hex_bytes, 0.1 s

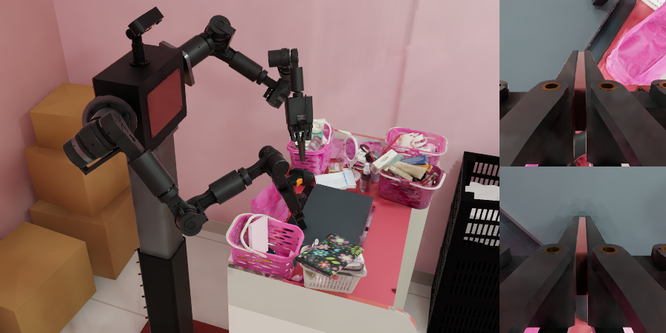R 187 1268 1480, 36 92 13, 34 -1 -94, 0. L 190 1084 1644, 9 91 -40, -98 0 -21, 0. Camera 1321, 0 56 83, 100 0 0

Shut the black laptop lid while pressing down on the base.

7F97FF80B800800800FFF800800800800800800FFF
